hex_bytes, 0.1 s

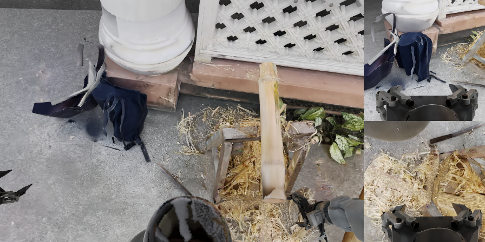R 452 1195 224, -21 96 20, -35 -26 90, 95. L -553 1005 299, 42 60 68, 85 -1 -52, 97. Camera 1551, 1 89 46, 100 -1 0

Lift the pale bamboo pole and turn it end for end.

7978A56D47DA7CC71D002800800800800800800000
